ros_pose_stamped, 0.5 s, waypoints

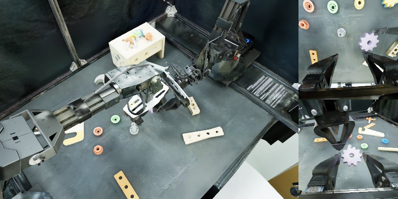R 14 -63 106, 18 95 -26, 98 -19 -2, 53. L -12 -7 125, 6 1 -100, 3 -100 -1, 62. Camera -273 230 765, 40 -38 -84, -69 -73 0
right_pose: {position: {x: 0.0138, y: -0.0628, z: 0.1059}, orientation: {x: -0.618, y: -0.500, z: -0.462, w: 0.393}}
right_gripper: {position: 0.0527}
left_pose: {position: {x: -0.0120, y: -0.0068, z: 0.1250}, orientation: {x: -0.999, y: -0.014, z: -0.033, w: 0.004}}
left_gripper: {position: 0.0617}

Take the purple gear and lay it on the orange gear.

right_pose: {position: {x: 0.1201, y: -0.1303, z: 0.0931}, orientation: {x: -0.697, y: -0.464, z: -0.453, w: 0.306}}
right_gripper: {position: 0.0124}
left_pose: {position: {x: -0.0120, y: -0.0071, z: 0.1253}, orientation: {x: -0.999, y: -0.014, z: -0.033, w: 0.005}}
left_gripper: {position: 0.0626}
